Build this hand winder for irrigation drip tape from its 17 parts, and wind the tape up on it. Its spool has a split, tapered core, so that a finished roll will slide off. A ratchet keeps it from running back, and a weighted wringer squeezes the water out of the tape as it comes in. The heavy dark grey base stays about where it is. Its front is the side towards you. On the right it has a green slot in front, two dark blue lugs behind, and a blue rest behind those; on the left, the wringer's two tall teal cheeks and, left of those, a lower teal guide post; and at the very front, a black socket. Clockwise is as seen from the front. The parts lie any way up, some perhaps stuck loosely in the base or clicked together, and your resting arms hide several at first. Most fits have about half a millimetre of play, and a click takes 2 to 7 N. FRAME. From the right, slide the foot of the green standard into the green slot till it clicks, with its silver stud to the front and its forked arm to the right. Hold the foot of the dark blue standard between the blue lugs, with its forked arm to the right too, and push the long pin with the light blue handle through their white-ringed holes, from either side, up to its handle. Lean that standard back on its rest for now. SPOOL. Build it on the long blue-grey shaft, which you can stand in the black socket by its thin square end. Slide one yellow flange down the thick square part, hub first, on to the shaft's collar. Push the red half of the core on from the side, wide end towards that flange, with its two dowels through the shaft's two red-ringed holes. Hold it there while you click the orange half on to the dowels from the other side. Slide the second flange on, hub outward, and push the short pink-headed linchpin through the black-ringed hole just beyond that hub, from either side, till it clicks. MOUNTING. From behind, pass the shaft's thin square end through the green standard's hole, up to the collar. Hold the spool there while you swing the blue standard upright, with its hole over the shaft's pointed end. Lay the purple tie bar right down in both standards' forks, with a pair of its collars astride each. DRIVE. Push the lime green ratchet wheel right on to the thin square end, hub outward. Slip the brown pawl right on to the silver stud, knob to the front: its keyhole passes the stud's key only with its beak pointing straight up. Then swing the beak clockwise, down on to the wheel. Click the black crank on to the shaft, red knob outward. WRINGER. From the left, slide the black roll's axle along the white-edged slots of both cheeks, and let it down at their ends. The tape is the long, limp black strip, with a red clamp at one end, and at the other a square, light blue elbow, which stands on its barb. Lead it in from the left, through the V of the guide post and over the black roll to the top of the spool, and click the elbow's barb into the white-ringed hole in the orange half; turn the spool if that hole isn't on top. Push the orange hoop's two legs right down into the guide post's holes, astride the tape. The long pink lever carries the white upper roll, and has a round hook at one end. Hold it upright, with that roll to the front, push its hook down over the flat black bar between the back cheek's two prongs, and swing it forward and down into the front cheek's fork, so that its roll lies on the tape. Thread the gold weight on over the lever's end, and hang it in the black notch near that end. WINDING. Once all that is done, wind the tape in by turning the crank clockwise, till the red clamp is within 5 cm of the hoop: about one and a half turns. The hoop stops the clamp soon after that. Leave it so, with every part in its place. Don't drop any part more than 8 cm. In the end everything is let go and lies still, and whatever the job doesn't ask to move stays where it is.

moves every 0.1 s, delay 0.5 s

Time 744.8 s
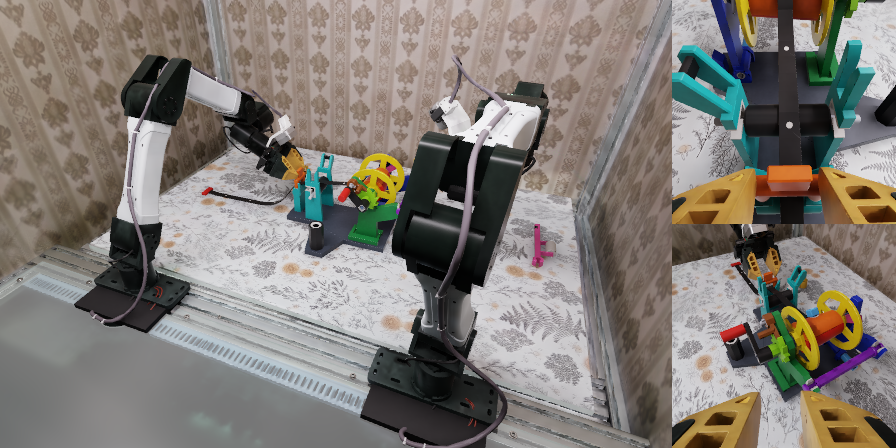C535 R543589417444544570578501562021 L479623476582547469466497406034

L499498499
L499498499
L500498499
hold
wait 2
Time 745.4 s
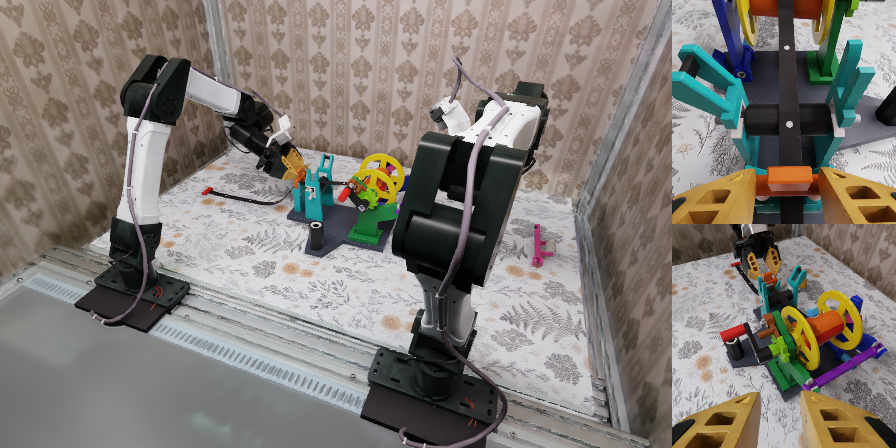C535 R543589417444544570578501562021 L479623476582548469467497406034

hold
hold
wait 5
L493495501499501500500
L487491501498501500500
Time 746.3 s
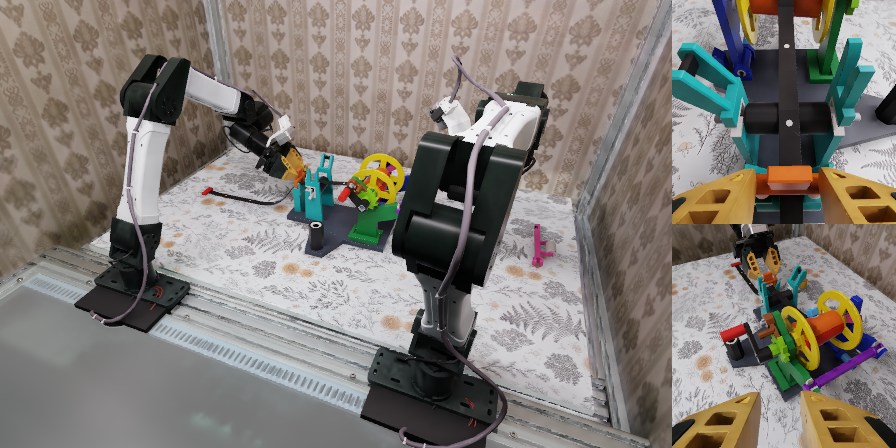C535 R543589417444544570578501562021 L479623476582548470467497406034

L489491500
L487489506
L488488507
L489487508502502498500
L493490507503502497500
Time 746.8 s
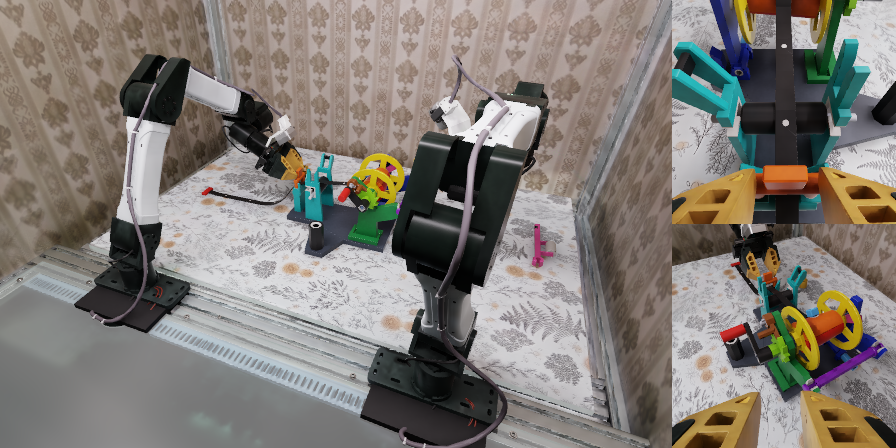C535 R543589417444544570578501562021 L478623475581549468467495406034

L494493507503502497500
L495496507503501497500
L495494510503501497500
L495493511504501497500
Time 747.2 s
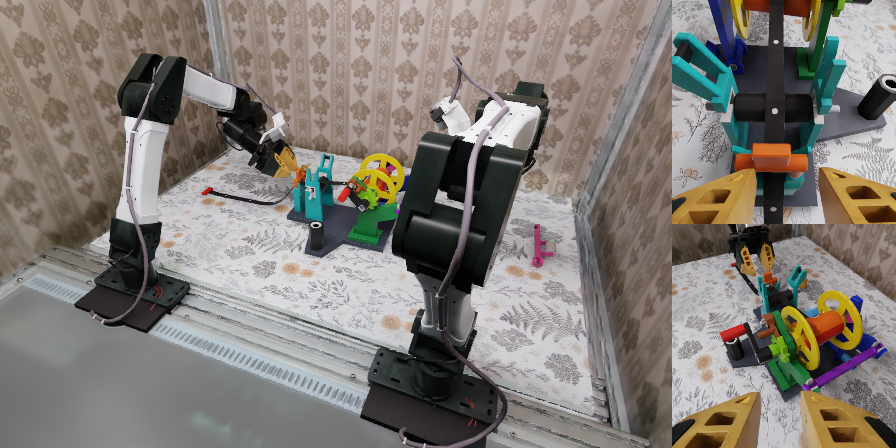C535 R543589417444544570578501562021 L474621475581549467467492406034

L495493512504501497500
L496497509503501497500
L497499508502501498500
L499500507
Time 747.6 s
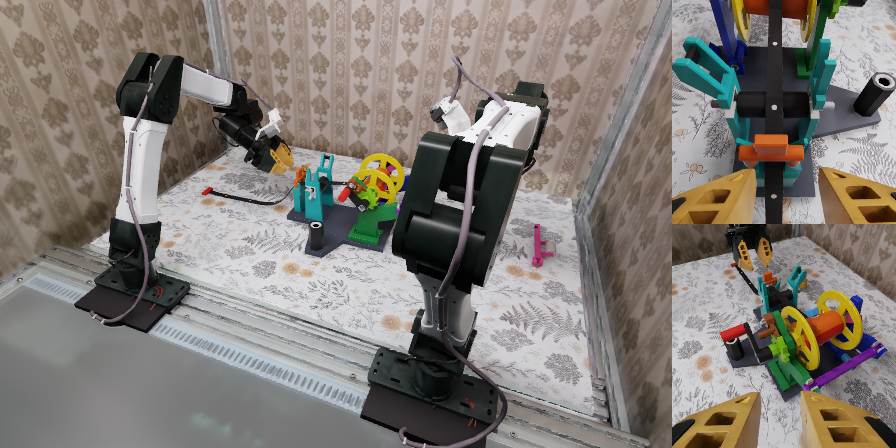C535 R543589417444544570578501562021 L472619475581549467467492406034

L500500507
L500501507
L500502506
L501503506
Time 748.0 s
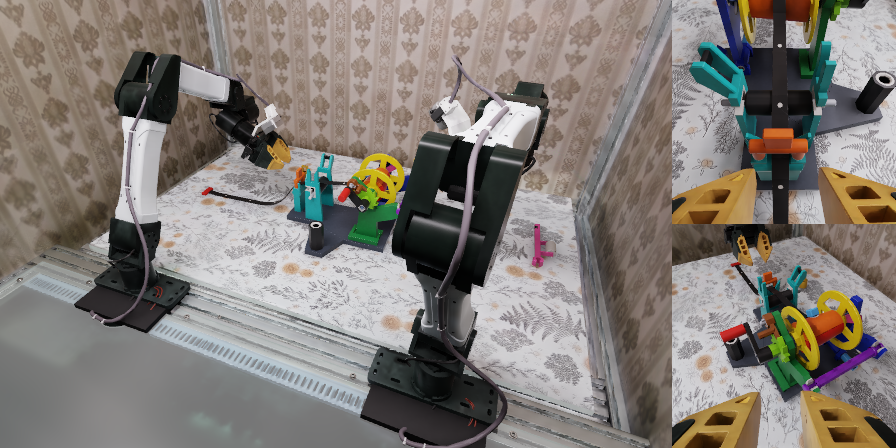C535 R543589417444544570578501562021 L470617477581549469467495406034

L501505504
L501506502
L501504500
hold
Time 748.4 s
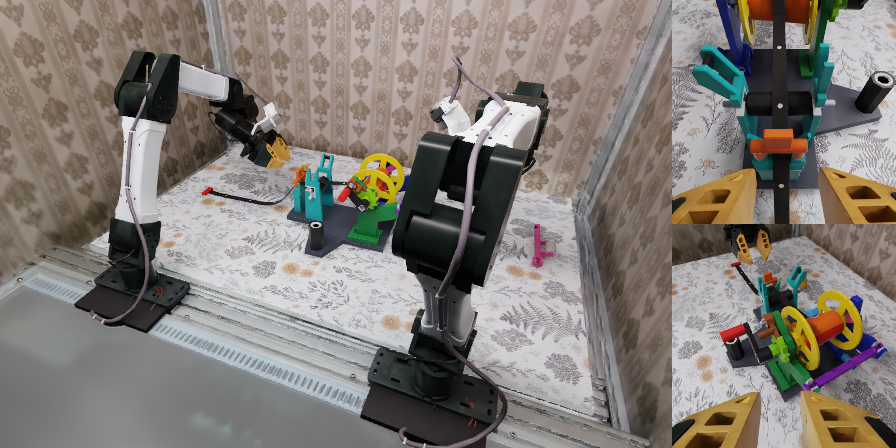C535 R543589417444544570578501562021 L470616477581549469466496406034

hold
hold
R501499492498499501500 L492492499
R502498485496498503500 L484484499498499499500
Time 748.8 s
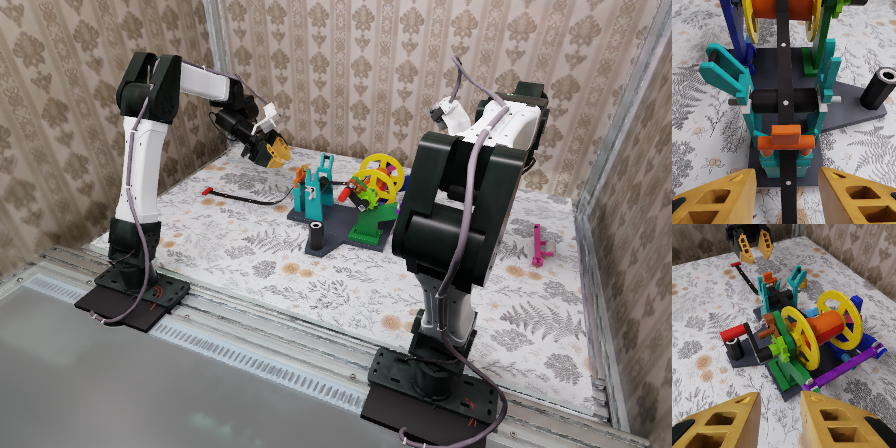C535 R543589417444544570578501562021 L470617479581549469466497406034

R510495483496500501500 L476474504501496497500
R516491484498501499500 L473466507504493496500
R512493487 L480470504505495496500
R519498493499502498500 L488464489505494497500
R526504498498505497500 L494461476504493497500
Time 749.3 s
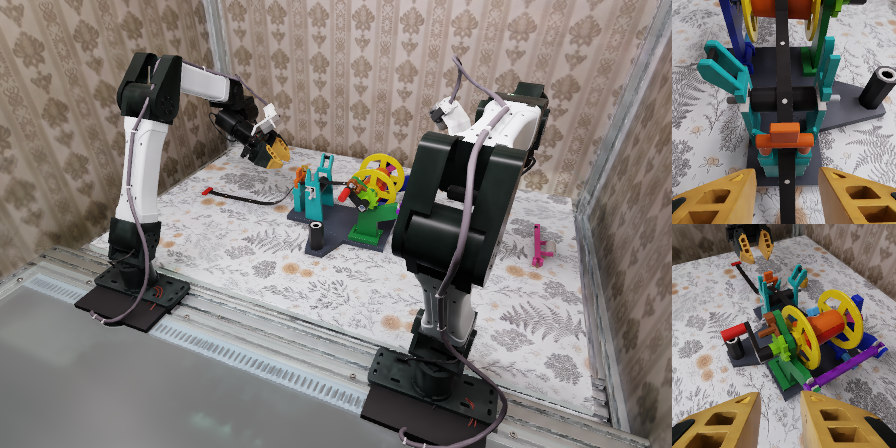C535 R543589416444545569578502562021 L469617479581549468466496406034

R535505502498508496500 L495461468503491497500
R537512507496511496500 L496465471503489497500
R537518511493513496500 L497471475502488497500
R535521513493513496500 L499478480501488498500
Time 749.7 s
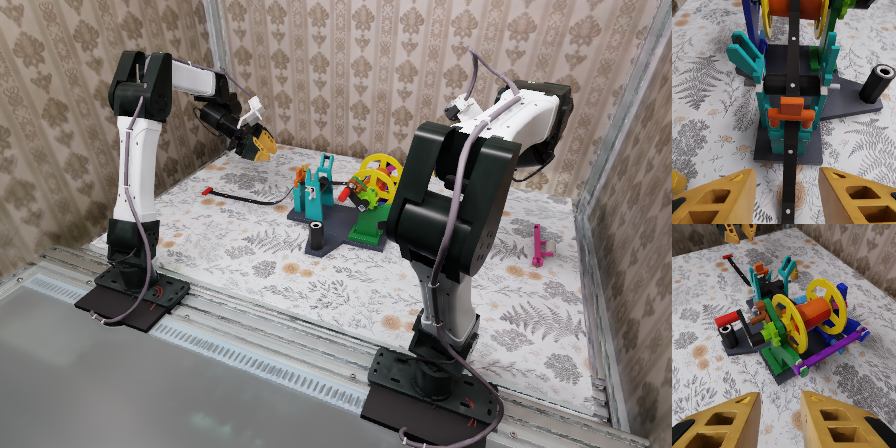C535 R549587413448547571581500559021 L461613482584548474473497404034

R539525515492516496500 L500478480501488498500
R542529516491518496500 L500477480502488497500
R540529515490518497500 L499478481502489498500
R543529517490518497500 L500478480503489498500
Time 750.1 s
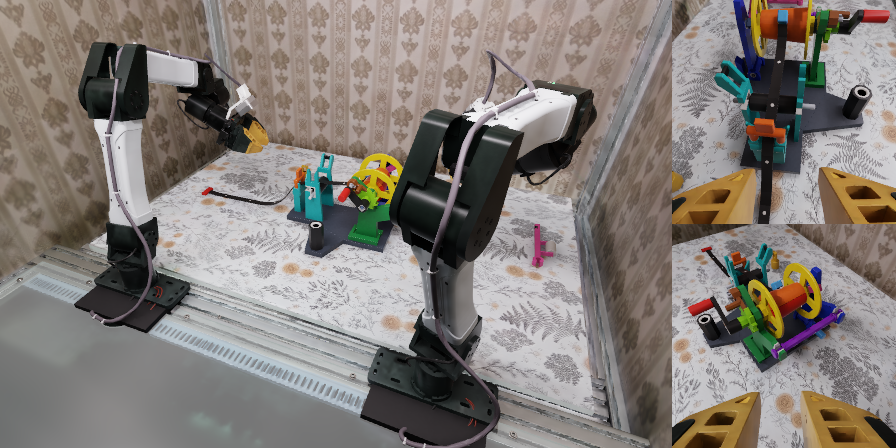C535 R559590414455550574585500552021 L458603472586547481480498402034

R544529518491519496500 L501479480502489498500
R541527516492518496500 L501482480502490499500
R542527516492519496500 L500483483503490499500
R544528517491519496500 L500486486503490500500
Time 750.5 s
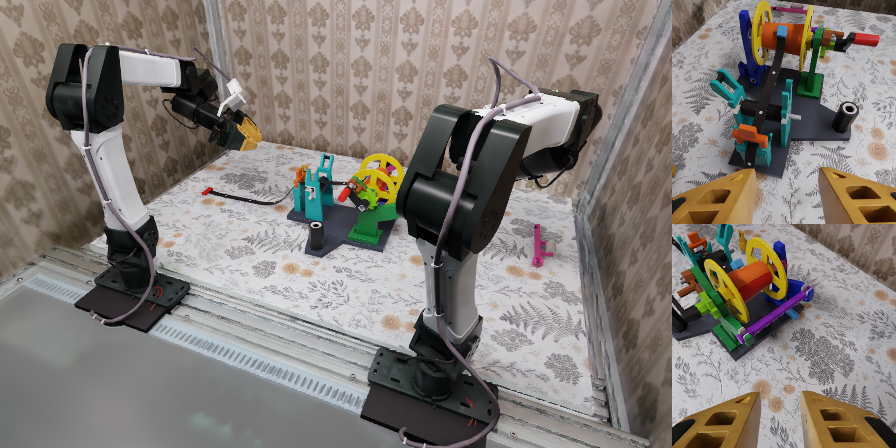C535 R568596418467557575591499541021 L457597464589545490492495400034

R541527516492518496500 L500490489503490500500
R542528517492518496500 L500491491504491500500
R542525518492519494500 L499492494504492500500
R539522518493517494500 L500493496505493500500
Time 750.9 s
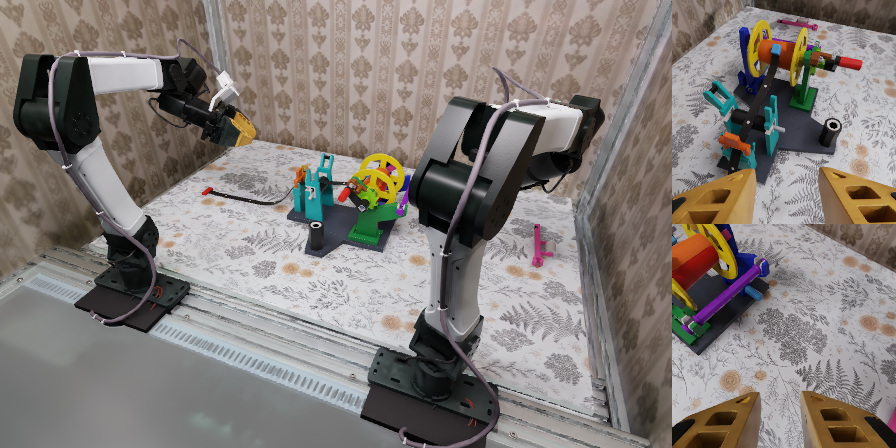C535 R580603422480564575597500526021 L456591456590543497500494400034

R541521519493518494500 L500495497504494500500
R544518521494518493500 L501497498504495501500
R543515521495517492500 L501498499505495501500
R543517521494518492500 L501499501505496501500
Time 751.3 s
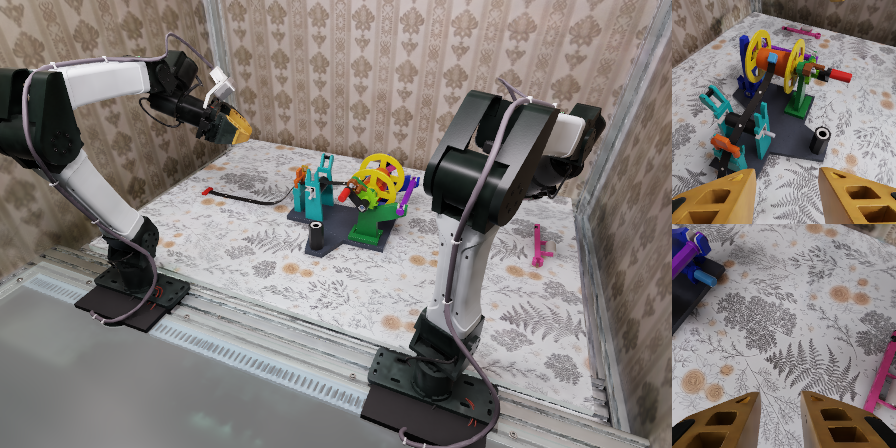C535 R590612425493571570600500510021 L456587451591541502506492401034

R544518520493518492500 L501499502506496501500
R542516520494517492500 L501498504507497500500
R543518520494518493500 L501499504507497500500
R543520520493518493500 L501498504508497500500
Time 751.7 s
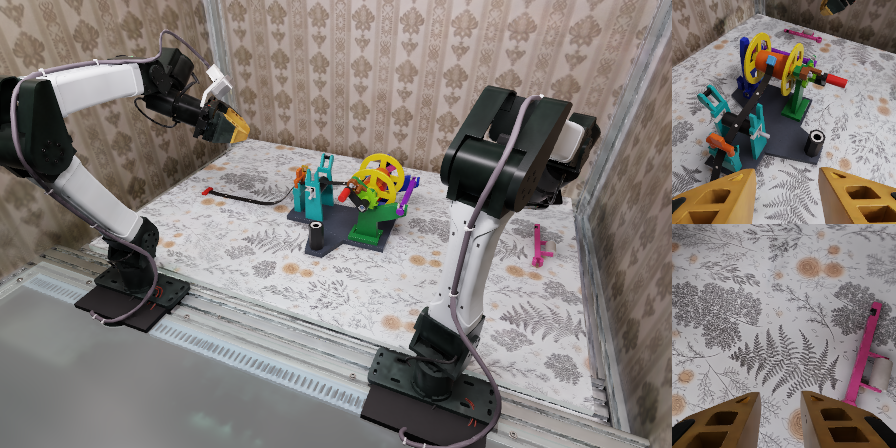C535 R600621428504577563600499495021 L455586448591541504509490401034

R540518519494517493500 L501498504508497500500
R537517519495515493500 L501496504507498500500
R533515517496513493500 L501497505506499500500
R531512518497512493500 L501499505503499500500
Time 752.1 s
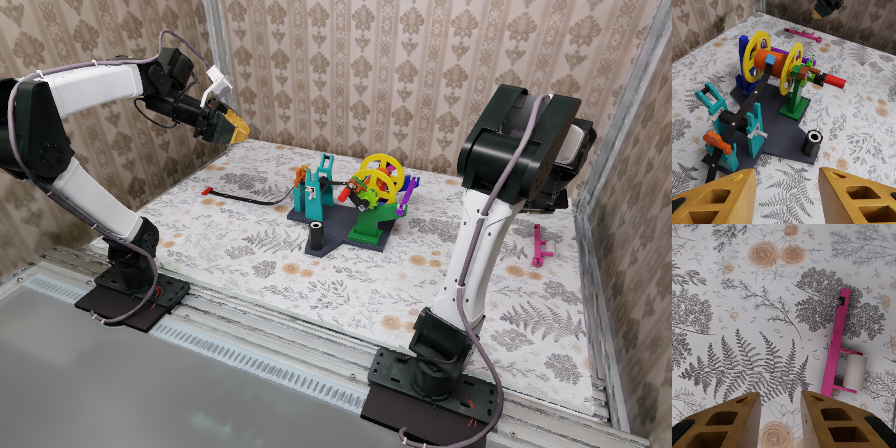C535 R610628433515582555598495481021 L455586448591541505510488401034

R524509515498509494500 L501500503
R519509512499507494500
R517508511499506495500
R516509512499505495500
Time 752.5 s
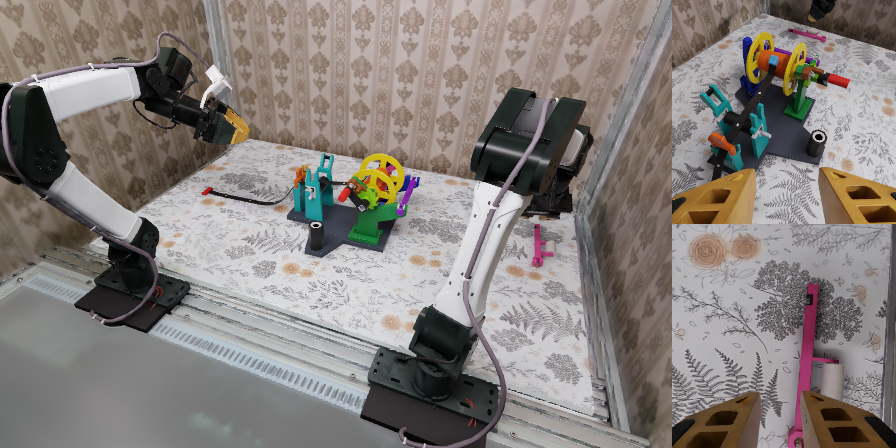C535 R619635437524585546594491468021 L455586448591541508512492401034

R516508513500505495500
R513507511500504495500
R511507510499504496500
R510507510499503496500
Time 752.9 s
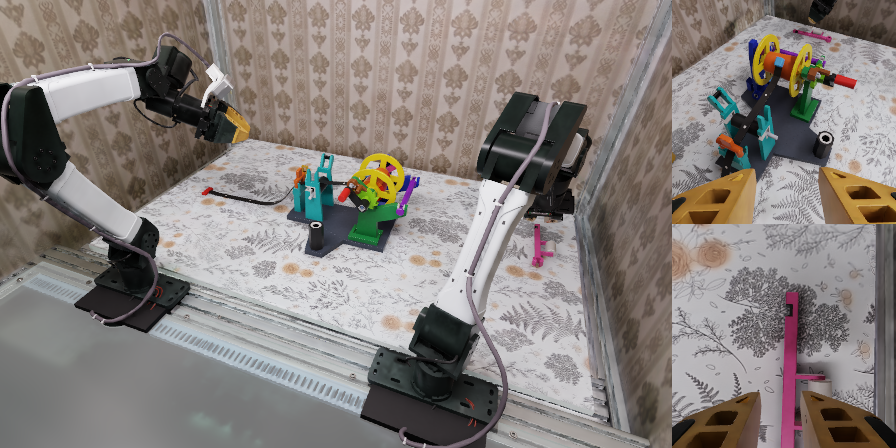C535 R624638439528586543592488463021 L456585449591541510513495401034

R509509509499503497500
R507508507499502497500
R507506507499502497500
R507503507500502496500
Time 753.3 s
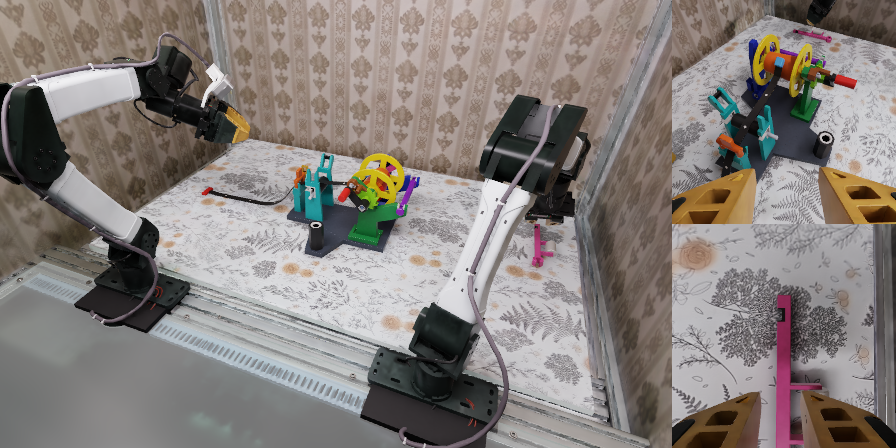C535 R626641441530586541591487461021 L456585449591541510513495401034

R507502507500502496500
R507503507500502496500
R507503507500502496500
R506502506500502497500
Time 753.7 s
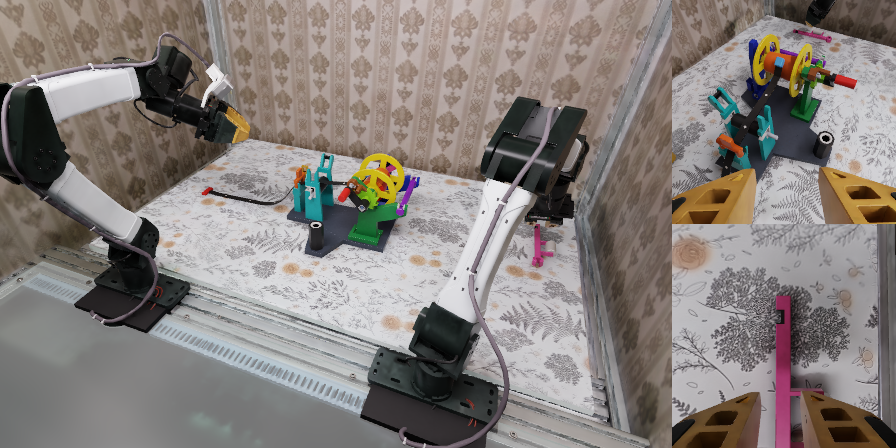C535 R627643441529587540591488460021 L456585449591541510513495401034

R505500504
R504498502
R503498501
hold
hold
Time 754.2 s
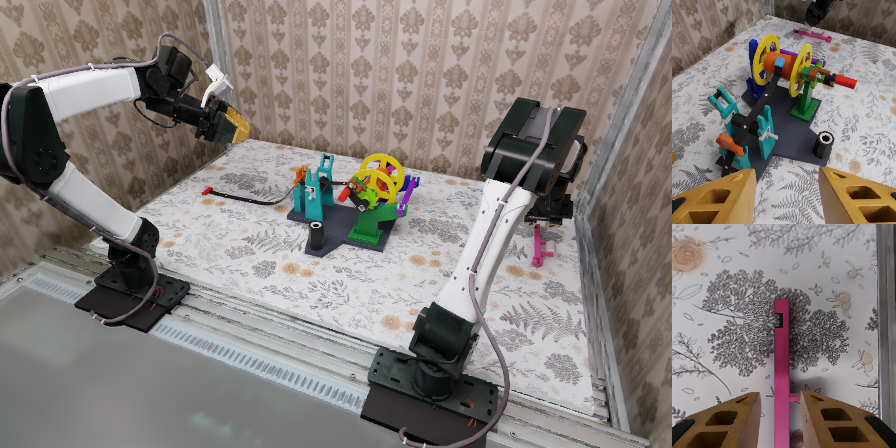C535 R627644442531587539590486460021 L456585449591541510513495401034

R499502499
R499502499
hold
hold
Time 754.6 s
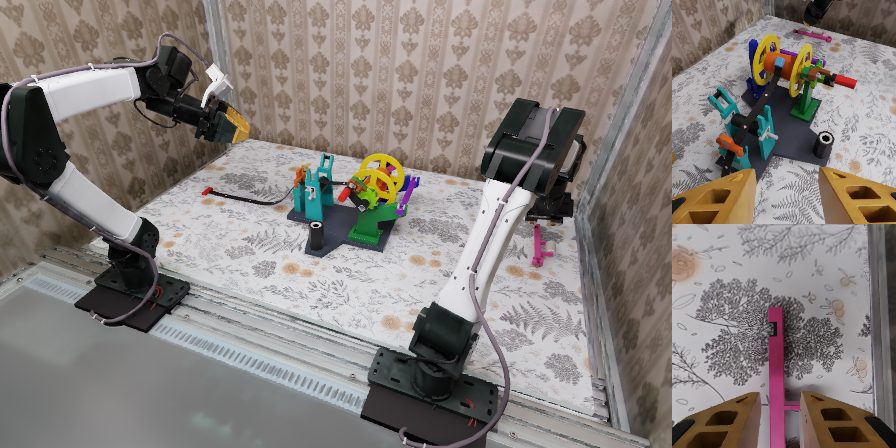C535 R629643443533586539590484458021 L456585449591541510513495401034

R501502502
R502504504501500500500
R503504506
R502502506
R502502506
R502502507
R502503506
R502504507
R502505507
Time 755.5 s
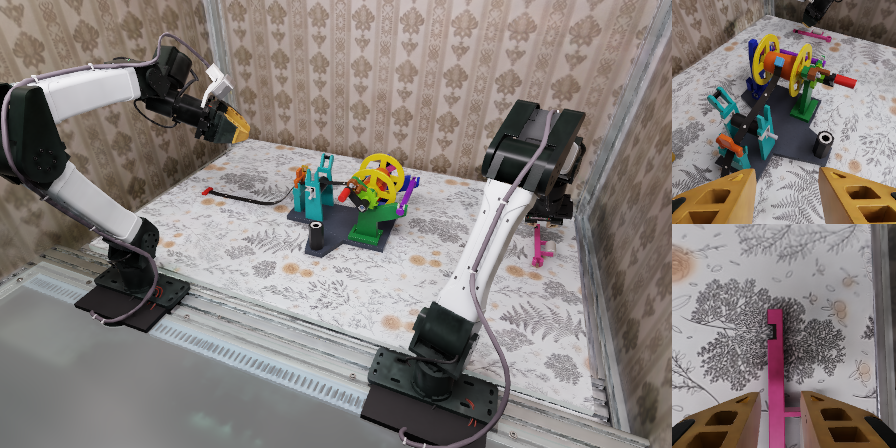C535 R629645444533586539590485458021 L456585449591541510513495401034

R502503507
R502503506
R502504506
R502503506
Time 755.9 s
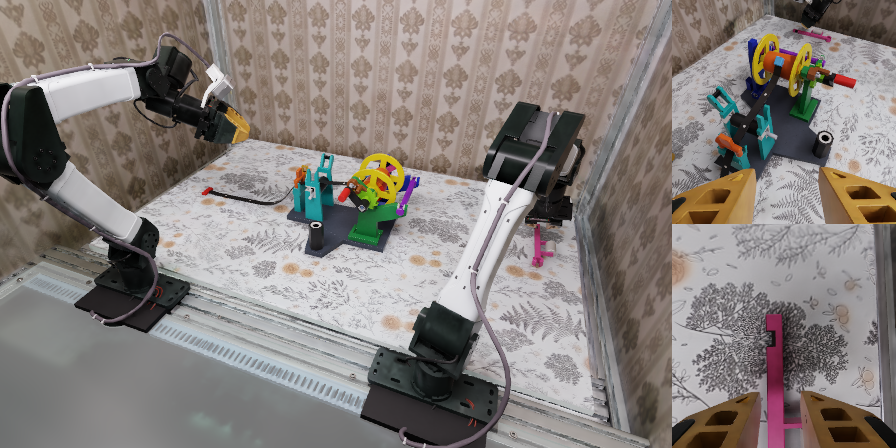C535 R630646445533586539589485458021 L456586449591541510513494401034

R502504506
R502505506
R502504506
R502505506
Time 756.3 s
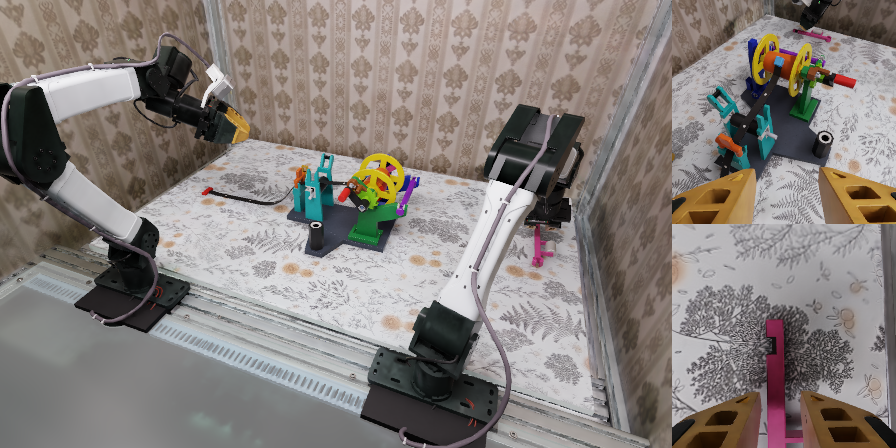C535 R631648446533586539590485458021 L456586449591541510513494401034

R503504506
R503503506
R501505505
R500506503
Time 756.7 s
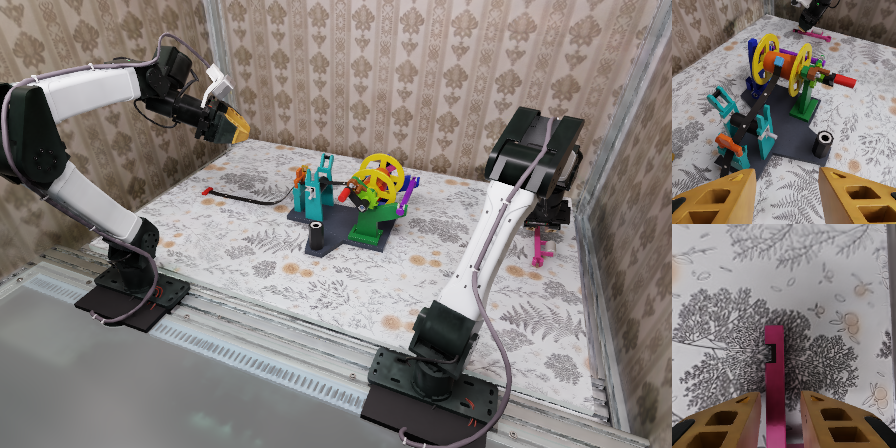C535 R631651447533586539590485458021 L456586449591541509513494401035

R499507502500500501500
R498506501
R497505500
R498502500
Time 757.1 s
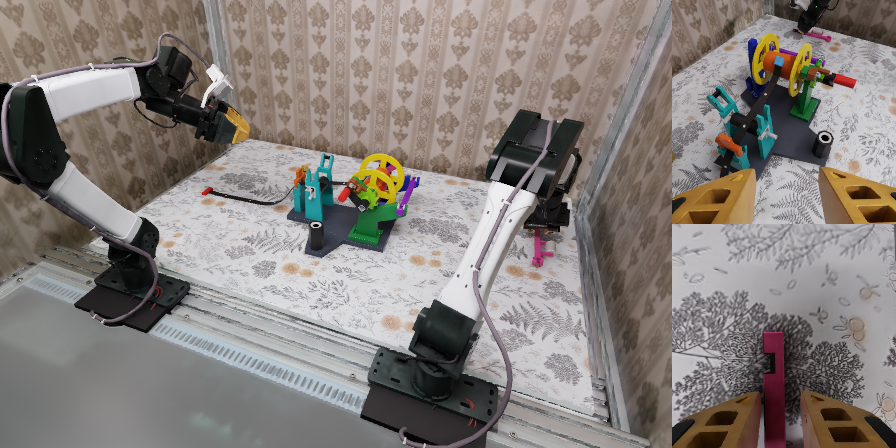C535 R632653448533586539590485458021 L456586449591541509513494401035

hold
R498500501
R498500501
hold
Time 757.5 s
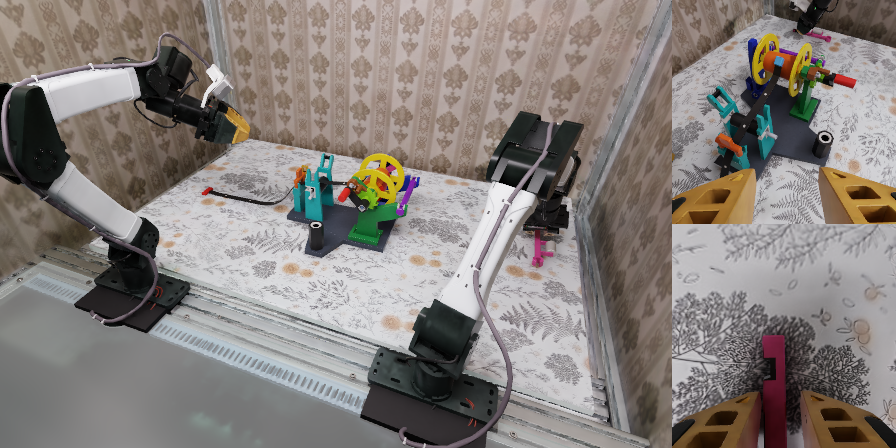C535 R632654448533586539589485458021 L456586449591541509513494401035

hold
R499500500500499500479
R499500500500499500479
R499500500500500500489
R499500500500500500489
R499501500500500500489
R500500499
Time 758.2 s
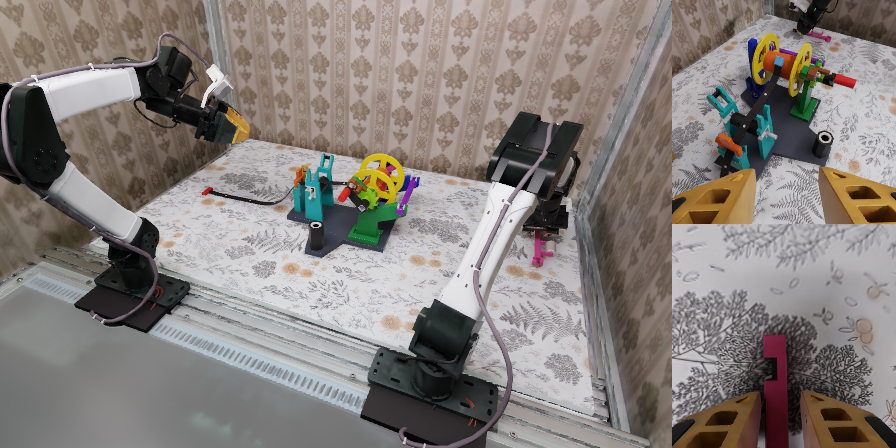C535 R632654448533586539589485458016 L456586449591541509513494401035

hold
R499500500
hold
R498488497499500500490 L493499495498501501500
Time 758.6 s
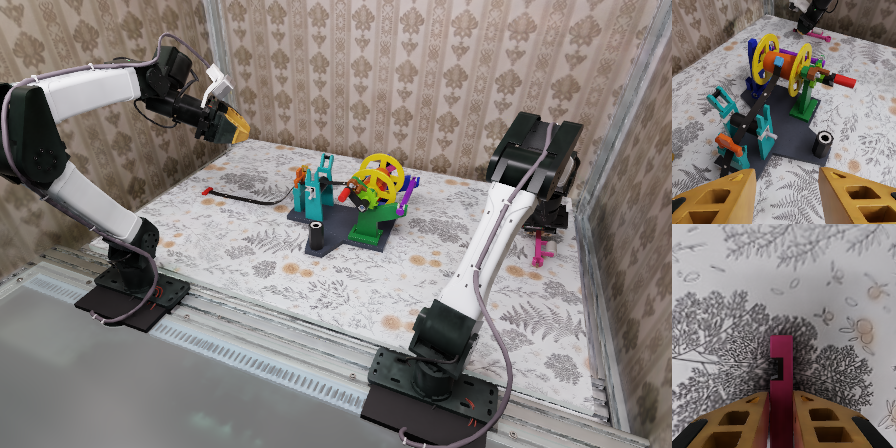C535 R632654448533586539589485458011 L456586449591541509513494401035

R497476494497499500490 L486498490495502501500
R495461494 L479494493495500502500
R493447494498498498490 L476487498498498502500
R494440496500498497490 L479484500500498501500
R491432496501497494490 L483485499500497501500
R489429496501496492490 L487487500498495501500
R485431494501495491490 L488487502497494502500
R489445494500496493490 L491487502498495501500
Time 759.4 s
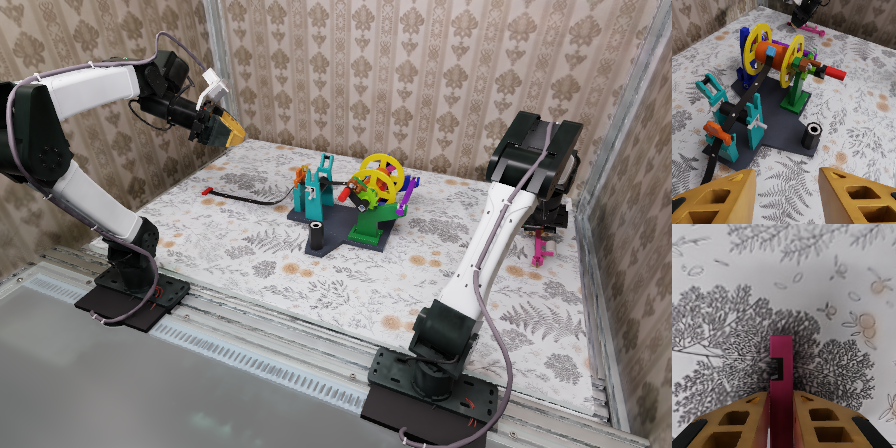C535 R631653448531588537590486458011 L452587447590543506513488402035

R488447493500496492490 L495491503495493502500
R486448491500495491490 L498497502490492503500
R482442490500494490490 L500499503487490504500
R485448491501495491490 L499499504490491505500
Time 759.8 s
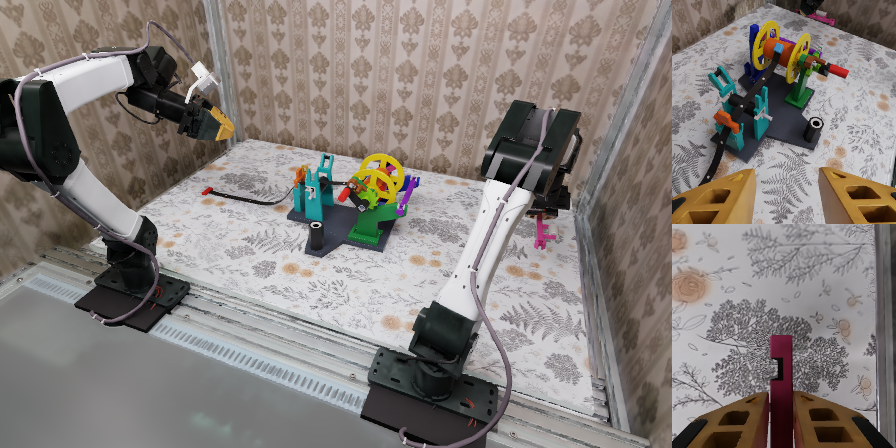C535 R628640448532586539590484460011 L447584447589545509517486402035

R482451489500495491490 L499500504490490505500
R480455487499495490490 L499500505489489506500
R476454486498494489490 L500501505487488506500
R481461487499495491490 L499499506491490506500
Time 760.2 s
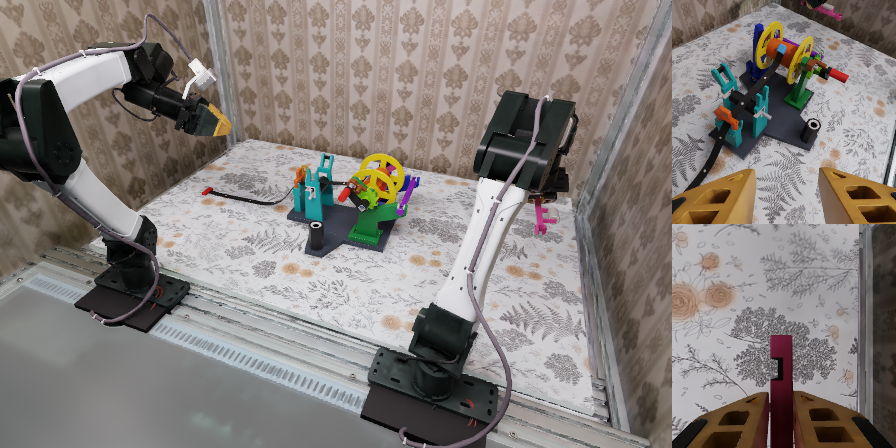C535 R624629448535584541591479464011 L447583447589545510521480404035

R481458488500495489490 L499499506491489506500
R480459487500495488490 L499499506490489506500
R474456487500494486490 L500500505488488507500
R479461489501495488490 L499499506492490506500
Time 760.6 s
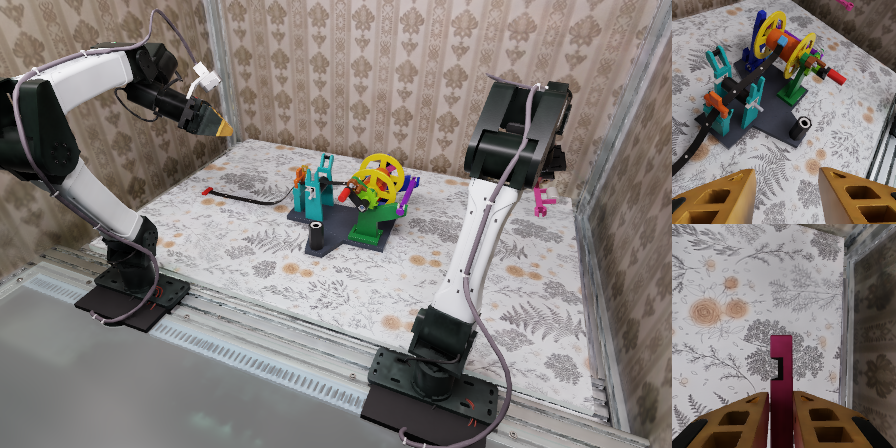C535 R619617449539580545591473468011 L448584446587549509527467410035

R477462487501494487490 L499500506491489506500
R475465485501494486490 L499500506490489506500
R469464486501493484490 L500501506488488507500
R478466490503494486490 L499499507492490506500
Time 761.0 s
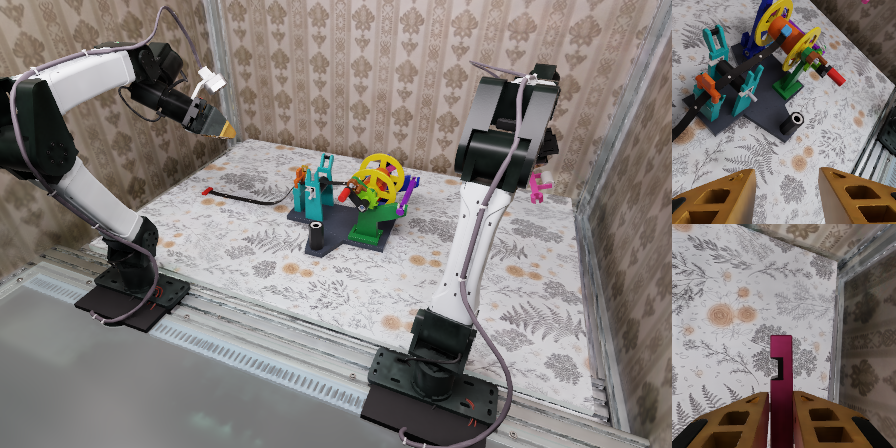C535 R613607449543576548590465474011 L449585445585553507534457417035

R478465491504494485490 L498499506491489506500
R477468490504494483490 L498499505490488507500
R472470490504493482490 L499500505489488507500
R466469491505492481490 L500500505487487507500
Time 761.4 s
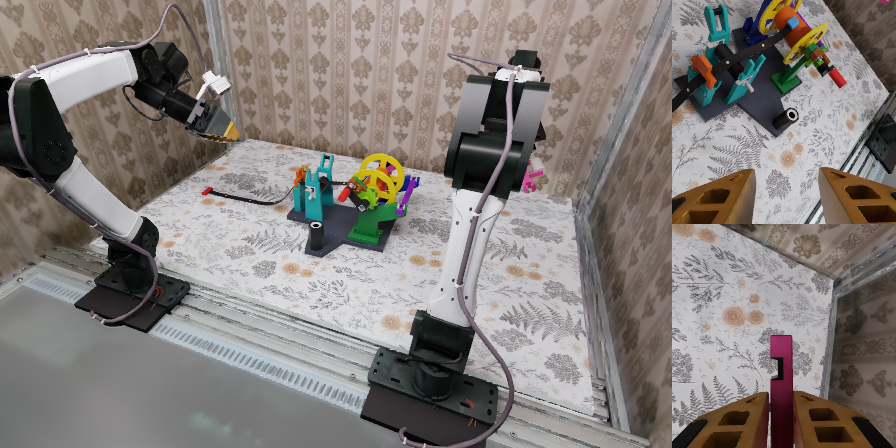C535 R604600448546572552588457481011 L450586444582556506541448425035

R467468491507492480490 L500501505486486507500
R472471491507494482490 L500500505487487507500
R472473491507493482490 L500501506487487507500
R471475491507494481490 L500501506487487508500
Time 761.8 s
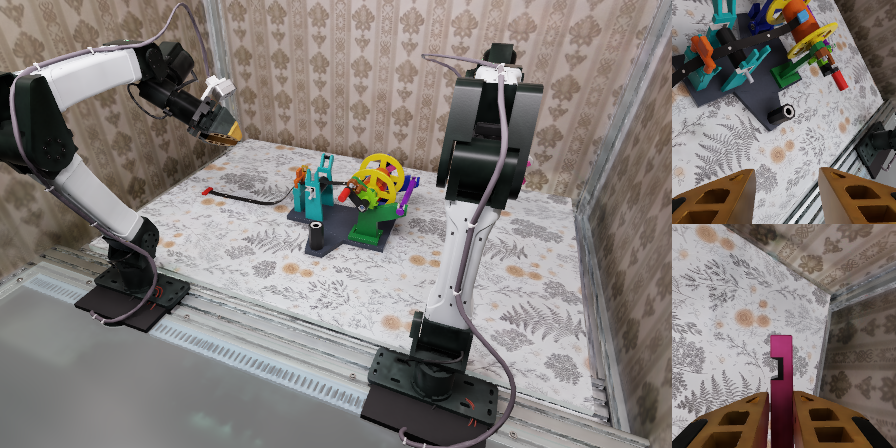C535 R594595446549567556585448489011 L451587444580560505548441435035

R474477491506494482490 L500501506488487508500
R471477491507494482490 L500500505487487508500
R472476491508494482490 L499500505487487507500
R474478490507495483490 L499500505488487507500
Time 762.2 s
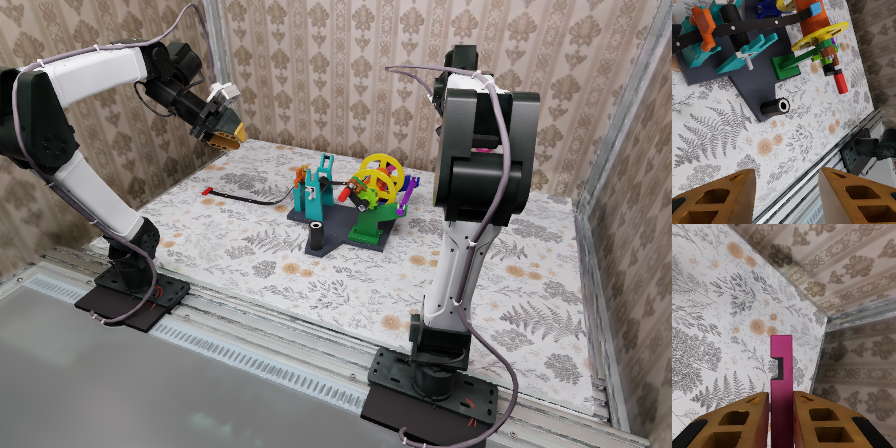C535 R580592446550559563577437498011 L453588443577564501555434449035

R473478491507495483490 L500501505487487507500
R472478491508495483490 L501500504487487507500
R474480491508495484490 L501500505488488507500
R473482491507495484490 L501500505487488507500
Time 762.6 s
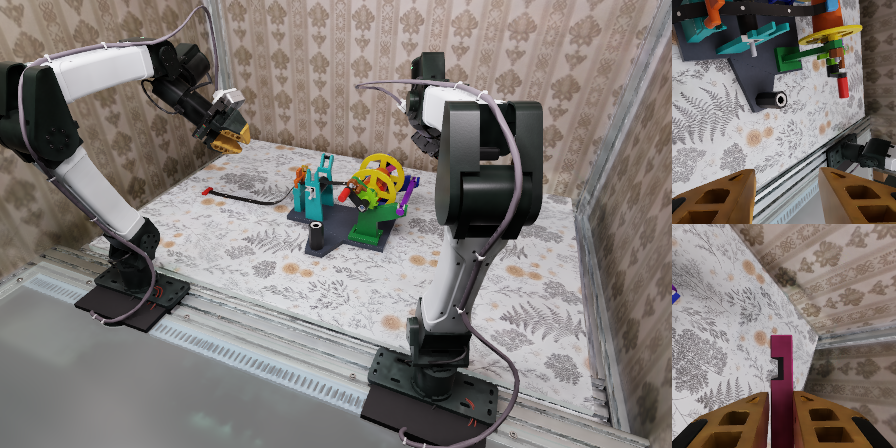C535 R568590445550552570567426507011 L455590443574567498562430465035

R473482493507495484490 L501500504487488507500
R474483493507495485490 L501500504487488507500
R472484492507495485490 L501500503487488507500
R471485492508495484490 L501500504486488507500
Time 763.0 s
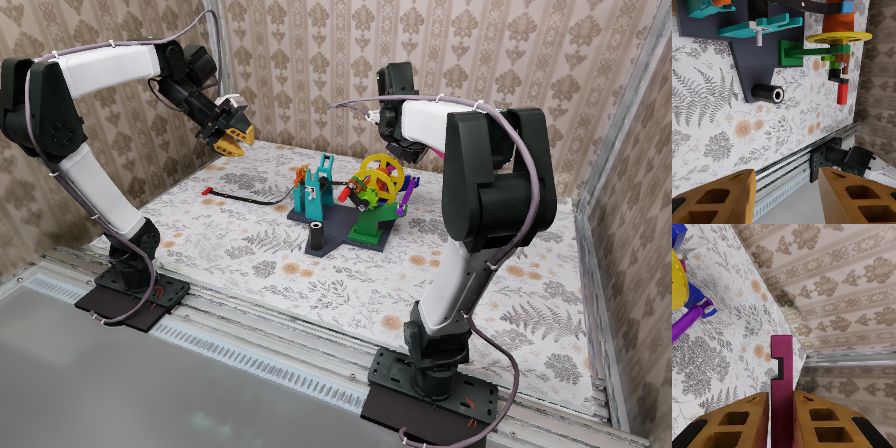C535 R555590444548544576555417513011 L456591443572569494567428482035

R473485492508495486490 L501500504487489507500
R472488493507495486490 L501500504487489507500
R472489494507495486490 L502500502486489507500
R472492495507495486490 L502499502487489507500
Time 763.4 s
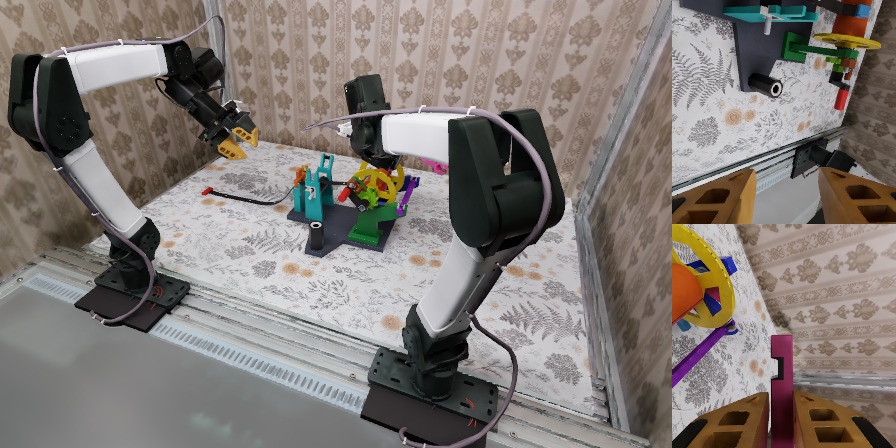C535 R542589443544536582541410517011 L458592443570570489571429499035

R470499496505495486490 L502500502486489507500
R470502496505495485490 L502500502485489506500
R470502496505495486490 L502500501485489506500
R470505495505495487490 L503499500485489506500
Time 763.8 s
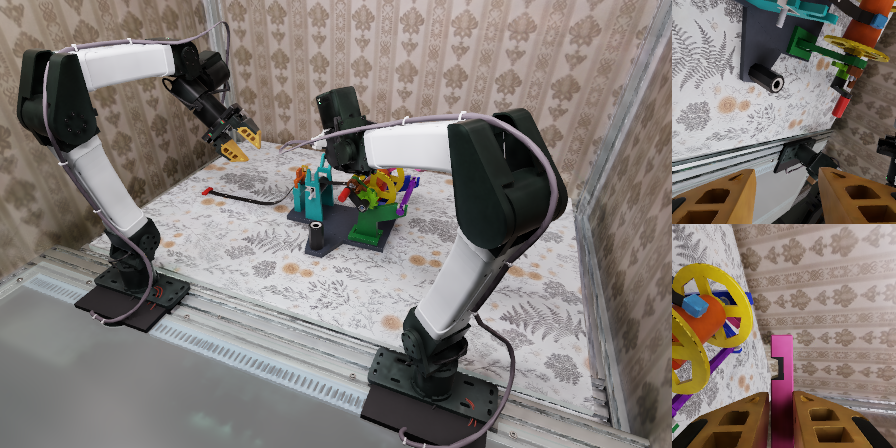C535 R529588442538527589527405517011 L460593443568572484573434516035

R470507495505495487490 L504497500484489505500
R472507496505495488490 L504496500485490504500
R473511496505495487490 L504498500484489505500
R473512496505495488490 L504498499483489505500
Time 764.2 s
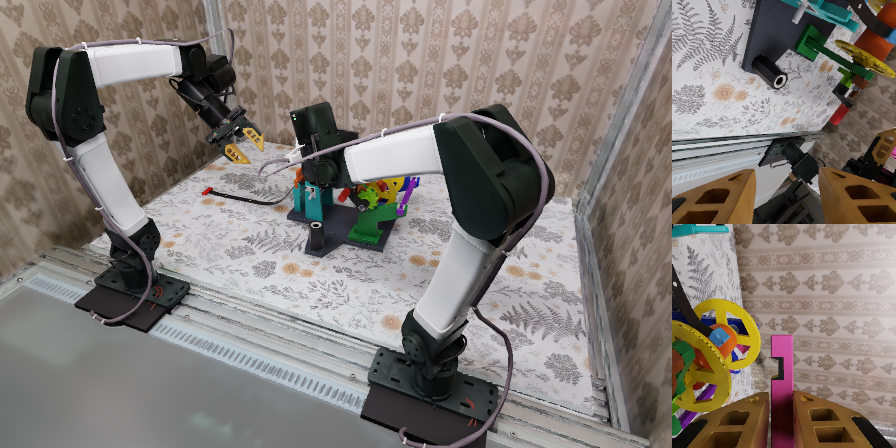C535 R516590441531520593511402517011 L461595444566573480574441532035

R475513496504495489490 L505498499484490505500
R475515496503495489490 L506498499482489505500
R478514496504495490490 L506499499481488505500
R486509497503497492490 L504498499484490504500
